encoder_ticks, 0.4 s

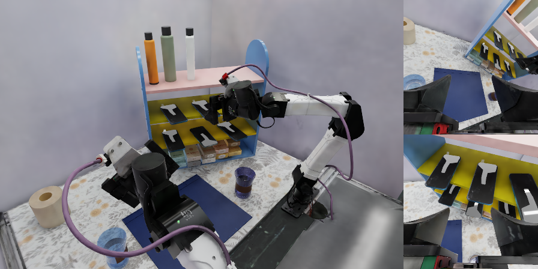R joints 40 71 71 -19 45 15, 345 -156 324, 97 -11 -23, -11 -99 0, 86. L joints -3 35 57 -31 14 -30, 230 235 345, 95 -29 -15, -17 -83 52, 86. Camera -201 457 750, 60 -59 -54, -70 -71 0
2506,2861,2856,1829,2561,2216,86,2013,2441,2695,1697,2209,1705,86

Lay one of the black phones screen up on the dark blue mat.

2439,2995,2994,1842,2641,2227,86,2013,2441,2695,1697,2209,1705,86
